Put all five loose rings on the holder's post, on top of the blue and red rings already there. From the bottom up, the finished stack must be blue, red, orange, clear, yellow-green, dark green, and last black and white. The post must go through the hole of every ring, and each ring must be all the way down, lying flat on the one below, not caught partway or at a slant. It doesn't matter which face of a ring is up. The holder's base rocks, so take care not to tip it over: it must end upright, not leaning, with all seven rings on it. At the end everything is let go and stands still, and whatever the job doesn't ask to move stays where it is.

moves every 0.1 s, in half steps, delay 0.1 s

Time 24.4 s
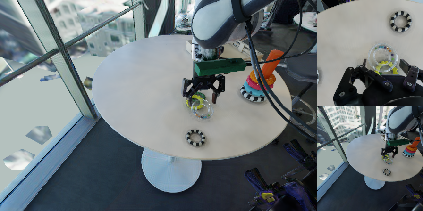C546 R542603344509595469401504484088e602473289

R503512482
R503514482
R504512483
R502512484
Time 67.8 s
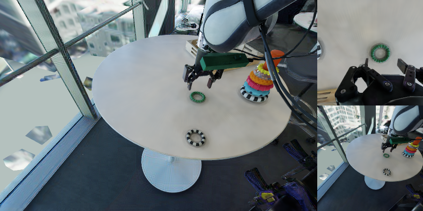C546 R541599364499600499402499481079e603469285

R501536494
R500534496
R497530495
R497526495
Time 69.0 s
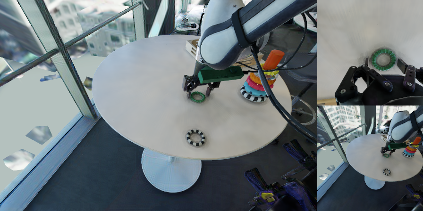C546 R542609363500600500402500482079e600473287

R492502495
R492502495
R492502495
R493502497
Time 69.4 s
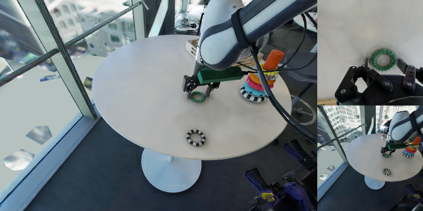C546 R542609363500600499402500483079e600473287

hold
hold
hold
hold
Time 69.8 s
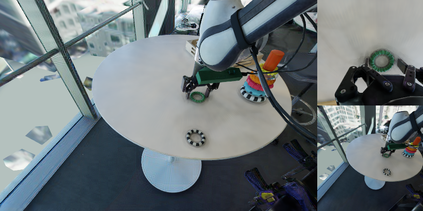C546 R541610362500600499401500484079e600473287

hold
hold
hold
hold
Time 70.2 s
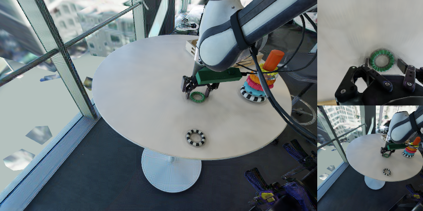C546 R541610363500600500401500484079e599474287

hold
hold
R502500499500500500460
R502500499500500500460
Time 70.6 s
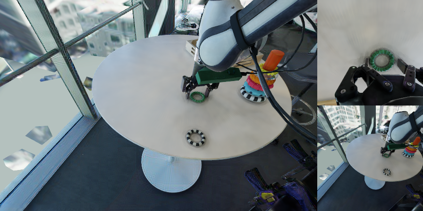C546 R541610363500600500401500484078e599474287

R503500498500500500460
R504498495500500500460
R509494492498500501460
R509494492498500501460
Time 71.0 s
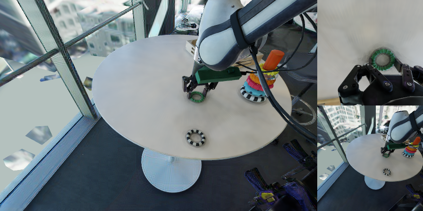C546 R541609363500600500401500484063e599474287

R511474491498500501460
R511454491
R521416491
R535384492
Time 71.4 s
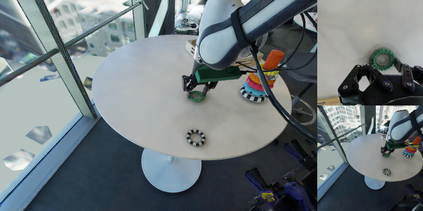C546 R540607364499600501401500484063e600472286

R559362488
R578352485
R597356480495498496490
R606364477493498497490
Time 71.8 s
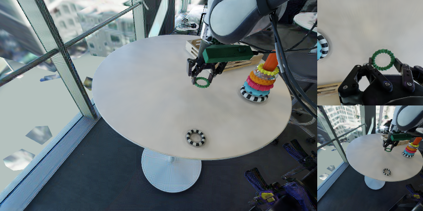C546 R544590367499600502401500485063e607465282

R612374475493496497490
R618382476493494500490
R624392478493494500490
R628400477493494500490
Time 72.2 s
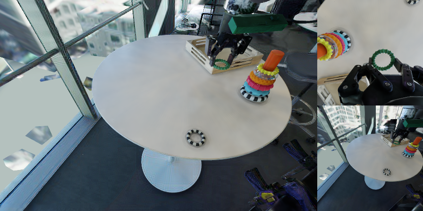C546 R558571368501600502401501486063e618457275

R622418476494494499490
R611432473496494500490
R601446473494494502490
R599458472494492502490
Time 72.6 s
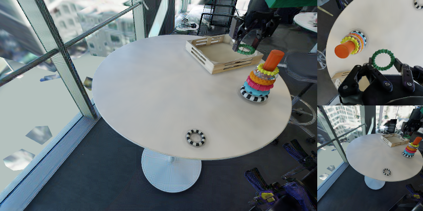C546 R575559370501600502401501487063e627452269

R601468476494492502490
R599474477494492502490
R574482474494494502490
R564492473494494502490
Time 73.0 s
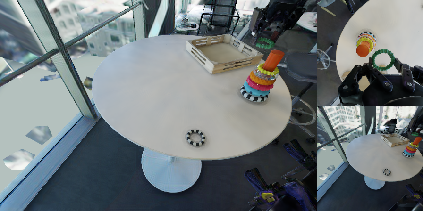C546 R588554371501600502401501486063e633450265

R555502474494492502490
R552508474494492502490
R550508477496492500490
R544506479496494500490
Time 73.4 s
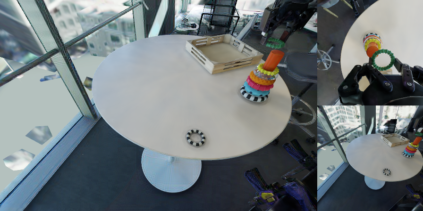C546 R595555371502600500401502486063e635450264

R534502478497494502490
R525504479498494504490
R520506480498492504490
R518510479498492504490
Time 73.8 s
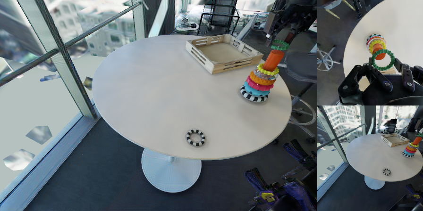C546 R599556371502600499401502486063e636450264

R517514482499494503490
R515514486500494504490
R513510487500494504490
R511506488500494504490
